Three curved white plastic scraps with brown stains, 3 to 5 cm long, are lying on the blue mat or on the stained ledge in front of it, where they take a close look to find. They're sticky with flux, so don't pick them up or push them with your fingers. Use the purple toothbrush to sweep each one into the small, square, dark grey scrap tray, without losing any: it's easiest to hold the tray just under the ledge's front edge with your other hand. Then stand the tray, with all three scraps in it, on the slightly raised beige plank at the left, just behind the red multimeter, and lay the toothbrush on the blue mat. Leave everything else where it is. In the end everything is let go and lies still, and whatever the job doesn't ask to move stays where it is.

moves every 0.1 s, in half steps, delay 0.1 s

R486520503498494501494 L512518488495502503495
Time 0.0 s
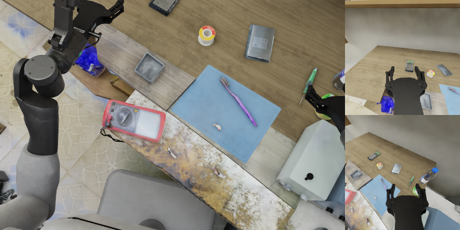C576 R586678313500558581600497502073e593667186 L460676373539524589592500460072e416705250

R470540503498488501494 L523536473489506505495
R453572503495482503487e513462487 L539558456483510511486
R440592505492476506490e518458496 L549574445478512515489
R435608503489472505484 L556582437474514515482
R434608506491472504488 L555586435472514516487
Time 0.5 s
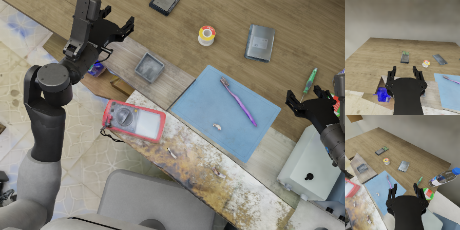C576 R574692315485560579598500518057e595662185 L468689363542539582589501454056e415705247

R432604507492472506483 L555584435475514517482e488500495
R430604508492472506488 L557586434474514515488e492500497
R431600509494474505483 L553586436475514517482
R433596509494474505489 L552584439474514515488
R447576506496480504489 L538568450478510515488e429472560
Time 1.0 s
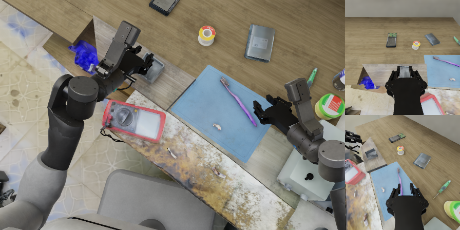C576 R557718317464563568590506543031e595668193 L483710347545561565582500443030e412705246

R462558505496486504494 L525560461484508517493e449474554
R482528504498492501500 L514538478490506512500e477486529
R495508503 L504512496
hold
hold
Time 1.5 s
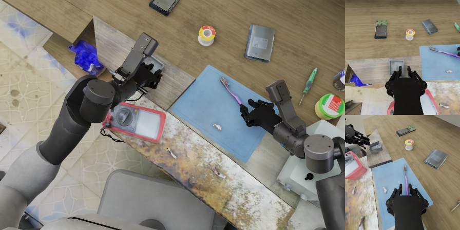C576 R550728318457564563586508550023e592673198 L488719340543571556579500439020e404701254

hold
R501522506500496500500 L507516510
R503542510500492500500 L513528518
R505552506498494501500 L512538514
R504548504 L506540508e473486518
R503532501 L502542504e470484515
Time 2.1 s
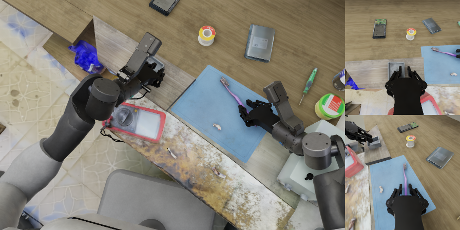C576 R550735319454564562584508554023e591675201 L490725343543571556579499439020e403701256

R500518500 L496540504
R501506502 L500528500
L499516498
R501504497500498500487 L501508497500500500489
R501506497500498500487 L499504498500500500489e486490512
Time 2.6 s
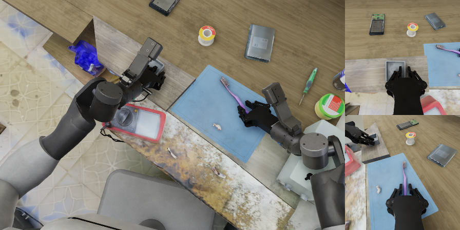C576 R550738319454564562584508554020e590677202 L490731343543571556579500439018e399699258

R502506499500500500482 L500502500500500500484e486490512
R500502500500500500489 L497500504503500501489
R500502500500500500491
R500502500500500500491
R500502500500500500492
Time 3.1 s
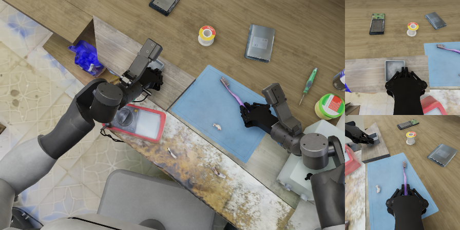C576 R550739319453564562583508555009e590677202 L489732343543571556579500439003e398697259

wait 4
R499490498 L505480493500504500497
R499480498 L512460488500506500497
R500472500 L528458466502522499497
R499466503 L541472444502536499497e460464536
R493466495 L543490430501544502497e451452544
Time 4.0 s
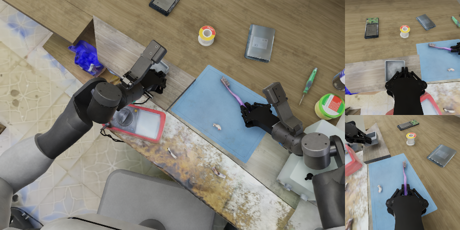C576 R551736319454564561583509554009e591676201 L494727337549571550572499431004e396696261

R487466487502498499492 L546494430503546501497
R482468478500496500492 L546496430503546501497
R481468476502496499492 L545498429503546501497
R477472471502494499492 L539498430502548499497
R472478465502494499492 L533498428502548499497
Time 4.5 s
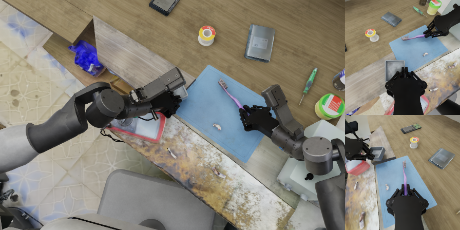C576 R547729314453564560582508556009e593672197 L506726318566570526537499407004e388685271

R470480461501494497492 L520500432503546501497
R466482459501494497492 L513502431501546502497
R465484457502494499492 L499504436501544502497
R464486455502492499492 L491504436503544501497
R467490456502492499492 L477504435503546501497
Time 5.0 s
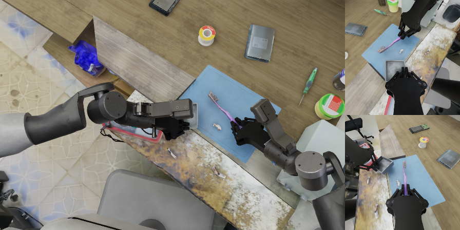C576 R541726305452565558580506560009e595666191 L510726300571570499499499400004e386677278

R467492456502494499492 L470504435501546502497
R466496454499494498492 L463506438501544502497
R464498453499492498492 L460506437501544502497
R465500457502492499492 L449508434501546502497
R465506457502494499492 L444508427502546499497
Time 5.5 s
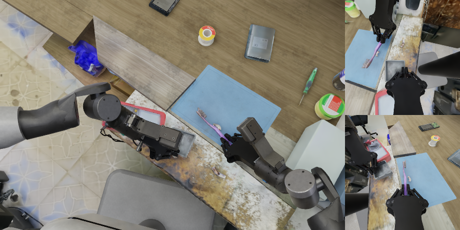C576 R532726292449566555576504565009e597658186 L501728279563570467454500411004e381669281

R465508457502494499492 L426512423502534499497
R464508455500492500492 L413512418500526500497
R467512456499492498492 L409518420499518503497
R469514460499494498492 L415520426499514503497
R467512460500494500492 L449540456498508501497e472502467
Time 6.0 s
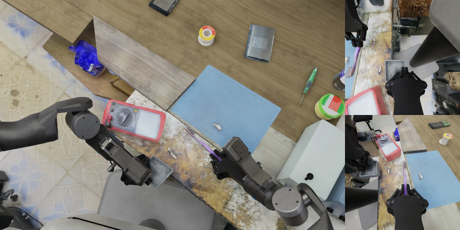C576 R525729282448567553573502568009e598654184 L481731260552571453432501426004e372663276

R470512461 L487558487e502526486
R476510469500496500492 L506562504
R479508475 L510558506
R481504480502496499492 L506534504
R480504478 L503512501
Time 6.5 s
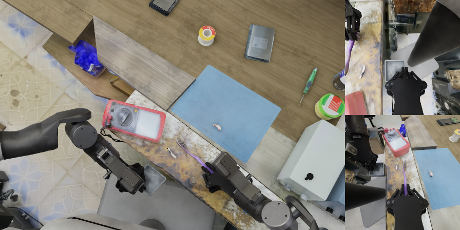C576 R520733274447567552571501571009e598653182 L478744257551571451431500428004e371667273

R487500487
R493496495
R496494500
R496496502
R496496502
R496496502
R498496501
R498496501
hold
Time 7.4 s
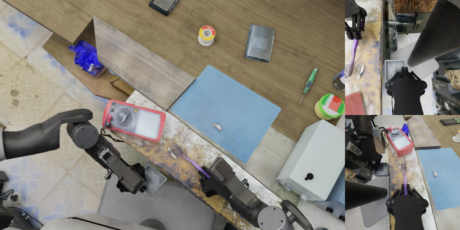C576 R518733272446567551570501572009e598653182 L478745257551571451431500428004e372668273

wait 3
R497514504 L504500503
R496530504500498500492 L505500506
R498530501 L506498508
R503522501 L507498510
R494512492 L505498506
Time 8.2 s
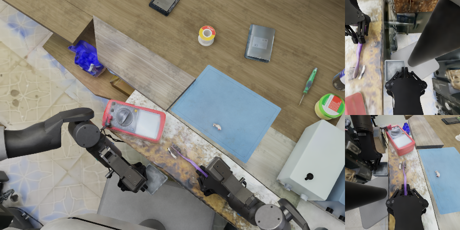C576 R517737273446567551569501572009e596657181 L479745258551570451430500428004e373668274

R487506482498498501492 L502500504
R476506469498490501492
R470506466499484498492
R473504469497486499492
R479502475498490501491
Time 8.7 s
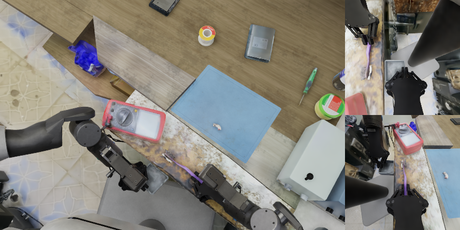C576 R513738268443567548565501576009e596658181 L479745258551570450430500428004e373668274

R488502486500494500492
R495502494
hold
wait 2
R491502487
R483502475
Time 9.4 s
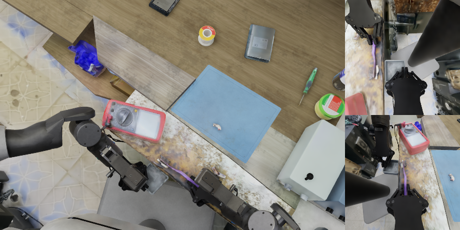C576 R510738265441567545561501579009e596658181 L480745258551570450430500428004e373668274

R480502468
R480500468
R495484480503500505492
R509466491508502512492
R557474499502508504492 L518498482
